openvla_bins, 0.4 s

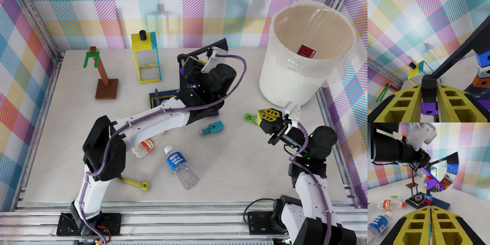R 230 -26 826, -73 -60 32, 68 -63 37, 0. L 34 -190 863, -25 -75 61, 82 16 54, 18. Camera 948, -1 -50 -87

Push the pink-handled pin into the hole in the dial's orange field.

128 128 128 128 128 128 0 126 117 135 128 128 128 0
